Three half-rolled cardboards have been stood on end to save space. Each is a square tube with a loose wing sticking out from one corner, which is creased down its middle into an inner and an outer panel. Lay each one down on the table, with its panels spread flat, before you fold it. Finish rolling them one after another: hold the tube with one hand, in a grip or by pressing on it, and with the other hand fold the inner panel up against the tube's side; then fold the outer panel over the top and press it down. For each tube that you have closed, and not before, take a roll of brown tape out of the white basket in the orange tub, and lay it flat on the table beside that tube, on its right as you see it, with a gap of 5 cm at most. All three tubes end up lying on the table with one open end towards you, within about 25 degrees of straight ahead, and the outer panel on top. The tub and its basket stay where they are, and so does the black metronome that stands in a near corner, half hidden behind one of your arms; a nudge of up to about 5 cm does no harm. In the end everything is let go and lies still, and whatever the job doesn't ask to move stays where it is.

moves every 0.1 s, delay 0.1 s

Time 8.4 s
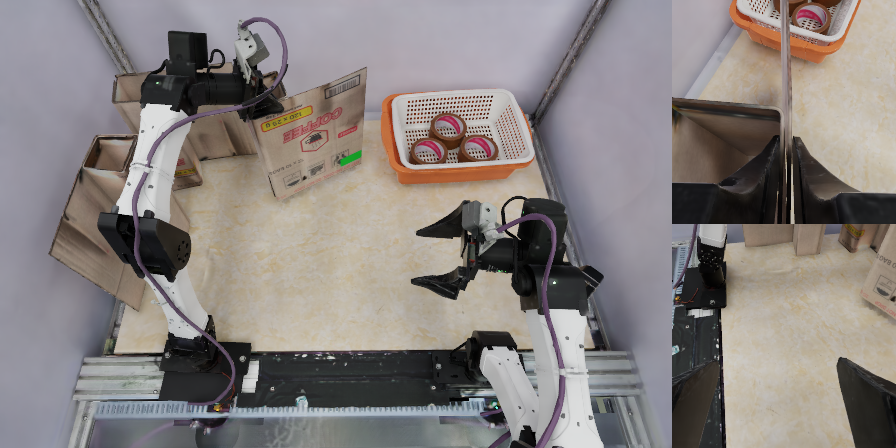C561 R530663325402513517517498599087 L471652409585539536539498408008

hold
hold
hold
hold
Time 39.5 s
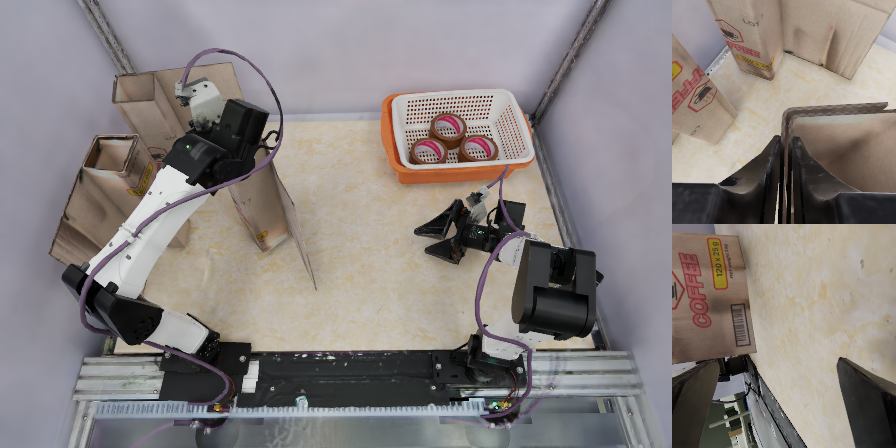C561 R547722364419537545538592492087 L433656387451543576584501554007

L498497501
hold
hold
hold
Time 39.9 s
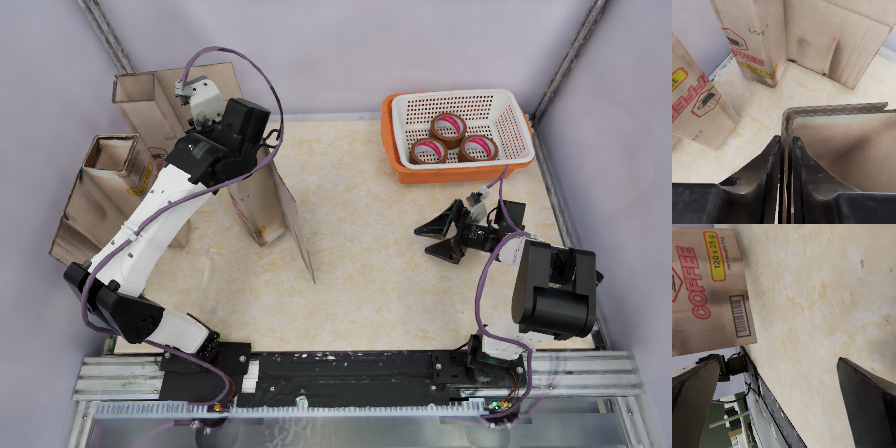C561 R547722364419537545538592492087 L432655387448540575583502556007

hold
hold
hold
hold
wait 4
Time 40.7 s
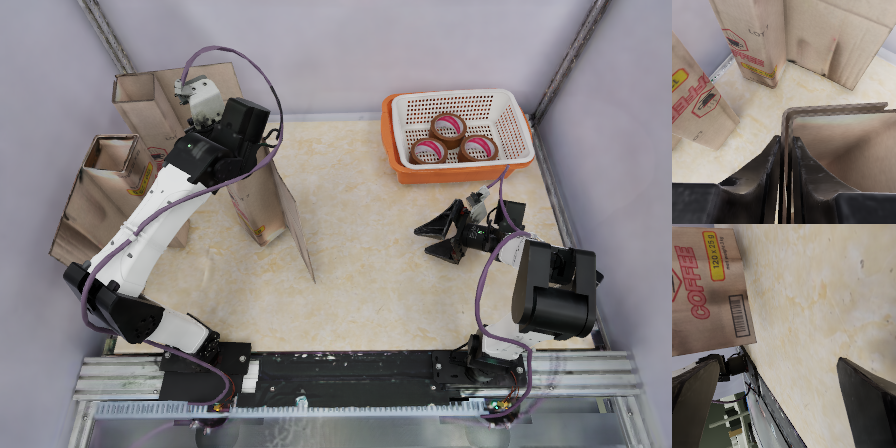C561 R547722364419537545538592492087 L432655387448540576583502556007

hold
hold
hold
hold
L501500500500500499525
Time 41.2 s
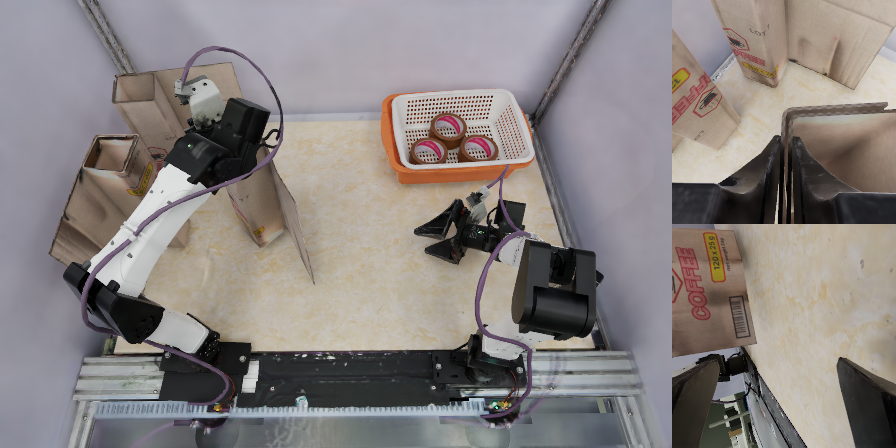C561 R547722364419537545538592492087 L432655387448540575583502556007

L501500500500500499525
L501500500500500499522
L501502500
L500503500
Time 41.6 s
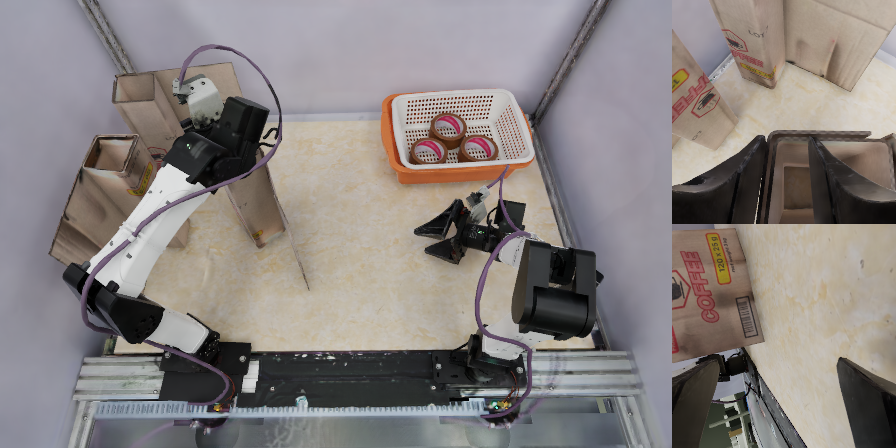C561 R547722364419537545538592492087 L432654387448540576583500556031

L500503500
L500503500
L501494500
L501484500
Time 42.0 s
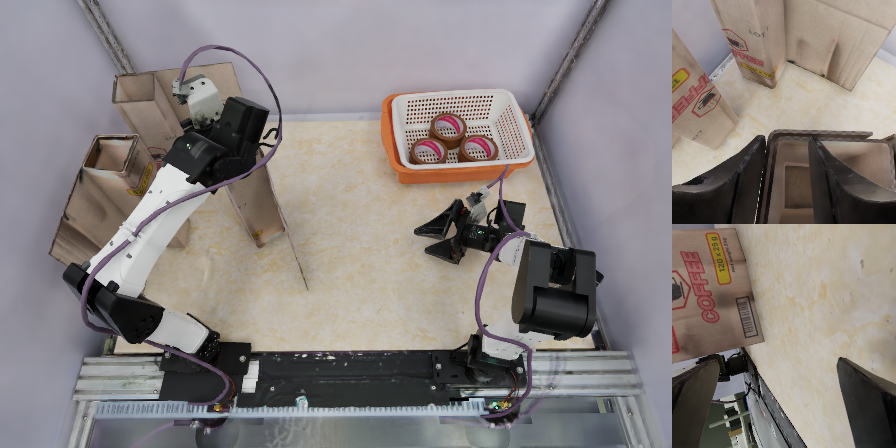C561 R547722364419537545538592492087 L432654387448540575583501556031

L501472501499503499500
L500466500498504499500
L499471499495512499500
L497477500491519499500
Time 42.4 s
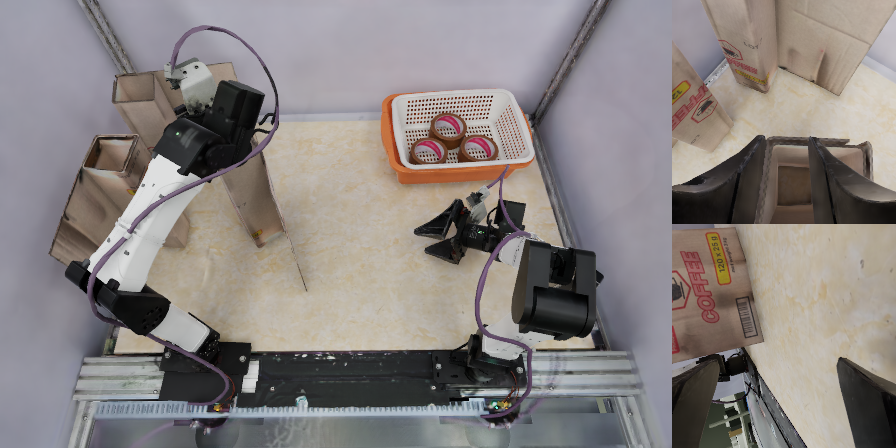C561 R547722364419537545538592492087 L433644388452540578584496554031

L498491502487532501506
L498496503487541500506
L503497502490551501507
L509495503494557501500
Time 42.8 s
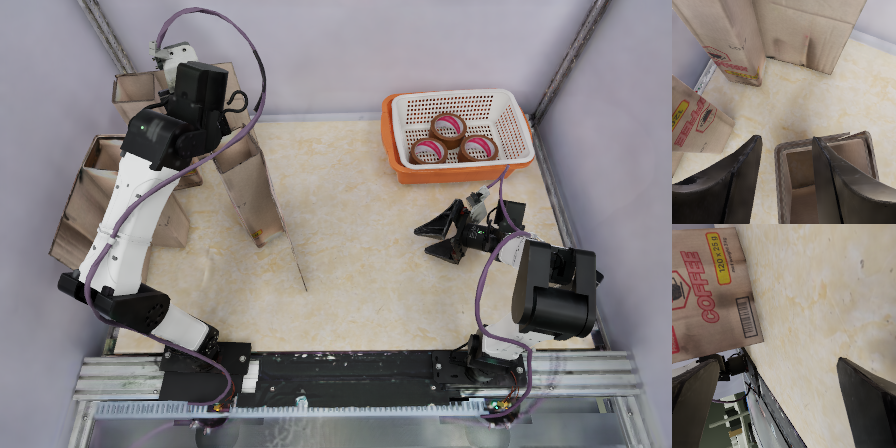C561 R547722364419537545538592492087 L430642389475552581596500529037

L516494504499562502506
L521494506502564502500
L522494506507565501506
L522491505512565498500
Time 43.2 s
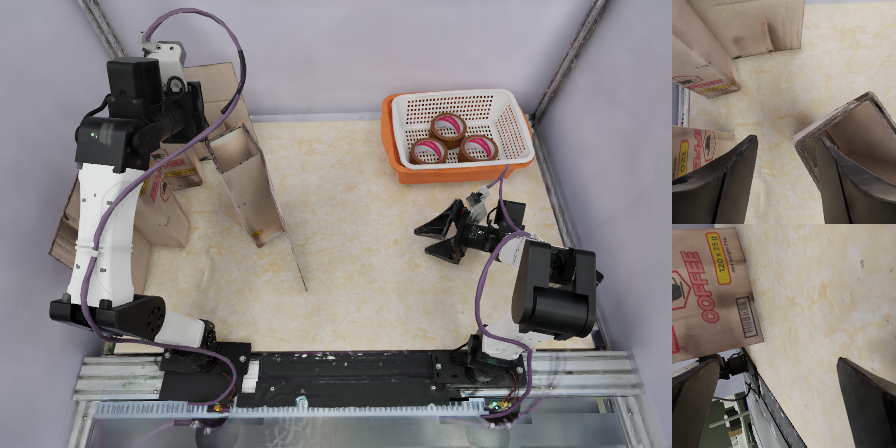C561 R547722364419537545538592492087 L429643390510557581599500487043

L521490506515561494500
L521488506517557491500
L520487504517549489500
L518486502516542487500
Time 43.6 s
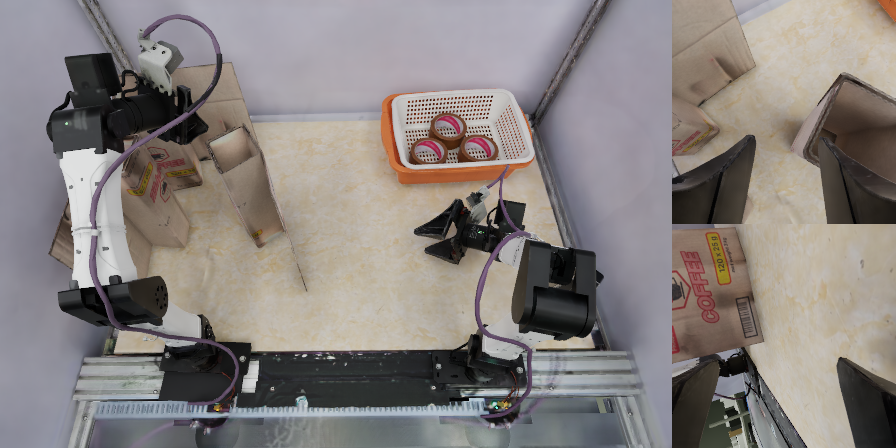C561 R547722364419537545538592492087 L431644393551551570582497443046

L515486497513530490500
L513486495510520493500
L511488493508513495500
L508488493507509497500
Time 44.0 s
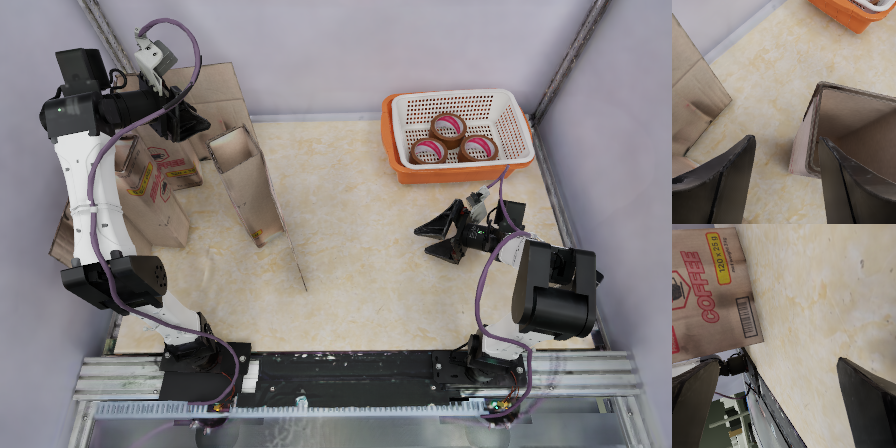C561 R547722364419537545538592492087 L434642394570541558565496424046

L505491495505506497500
L503493496504505498500
L502493497503503498500
L501495498502502499500
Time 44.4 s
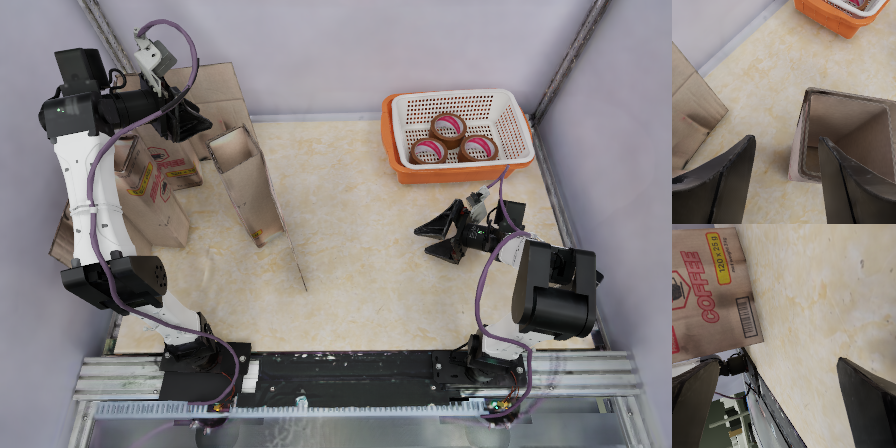C561 R547722364419537545538592492087 L435641393574538556561498420046

L500497499
hold
hold
hold
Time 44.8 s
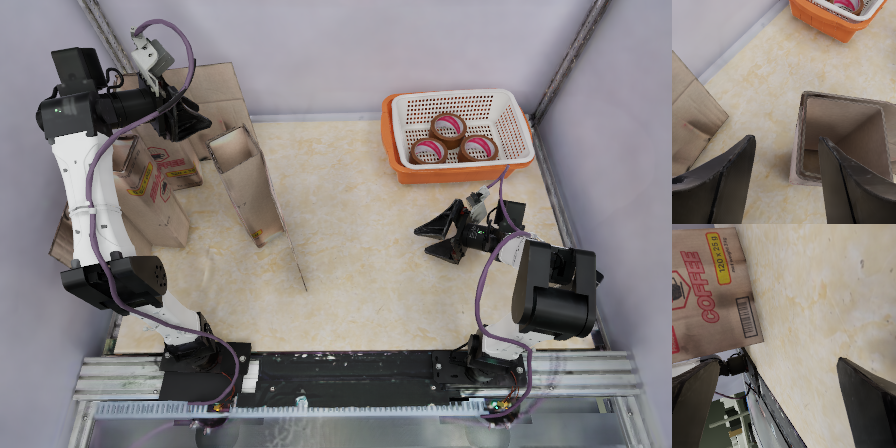C561 R547722364419537545538592492087 L436639393575536555559499420046

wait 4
L504510500500502500495
L509518500500505500495
L516529501500506500490
L521531502502508501493
